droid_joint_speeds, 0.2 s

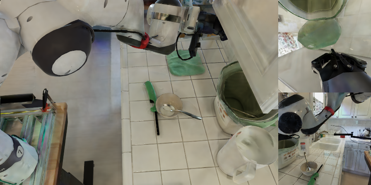R joints 17 48 19 -78 -123 111 127, 843 272 394, 91 -41 4, 41 91 0, 0. Camera 416 -238 834, 6 56 -83, 99 -11 0

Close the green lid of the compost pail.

[-0.04, 0.10, 0.01, 0.17, -0.03, 0.08, -0.06, 1.00]
